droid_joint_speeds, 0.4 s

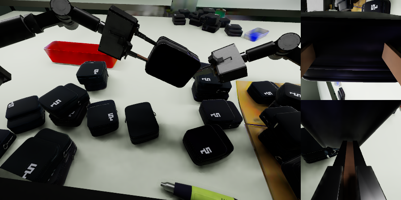R joints -12 60 21 -82 120 58 -53, 615 -114 261, 1 87 -50, 100 2 6, 0. L joints -10 65 -3 -79 43 -47 -49, 602 63 355, 5 -89 -46, -9 45 -89, 61. Torso joints 474. Base. Head 6 47. Camera 132 8 612, 68 8 -73, 11 -99 0

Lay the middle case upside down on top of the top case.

[0.00, 0.00, 0.00, 0.00, 0.00, 0.00, 0.00, 1.00, -0.14, -0.04, 0.24, -0.06, -0.25, 0.11, -1.08, 0.18, 0.000, 0.000, 0.000, 0.030, 0.00, 0.00]
